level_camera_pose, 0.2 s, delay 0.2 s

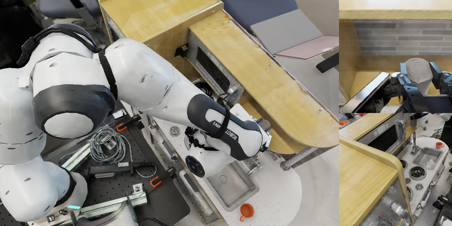R 320 812 353, 75 40 53, 58 -1 -82, 37. Camera 1149, 0 90 44, 100 0 0
R580703338575540553558499418037

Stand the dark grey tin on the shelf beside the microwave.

R588707346576541551556500417000
